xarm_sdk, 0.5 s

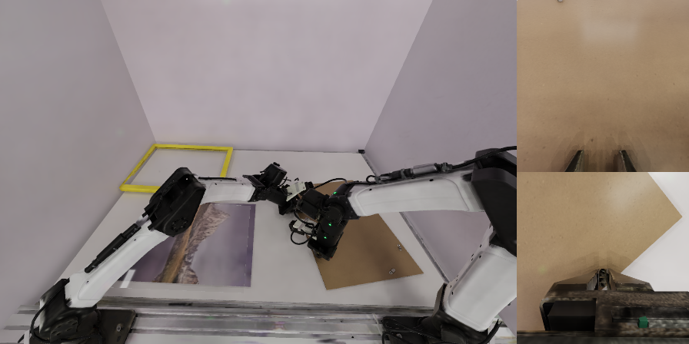R 196 -186 16, -1 1 -100, -79 61 2, 7. L 376 -159 15, 4 -83 -56, -100 -5 -1, 26. Camera -89 6 590, 76 0 -66, 2 -100 1
right.set_servo_cartesian([196.1, -186.0, 15.6, 179.1, -0.1, -127.5])
right.set_gripper_position(68)
left.set_servo_cartesian([375.7, -159.1, 15.2, -179.2, -55.9, -88.1])
left.set_gripper_position(241)

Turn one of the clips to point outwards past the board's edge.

right.set_servo_cartesian([194.0, -184.3, 15.8, 179.2, -0.2, -75.6])
right.set_gripper_position(21)
left.set_servo_cartesian([373.8, -156.1, 8.5, -180.8, -54.3, -86.6])
left.set_gripper_position(236)
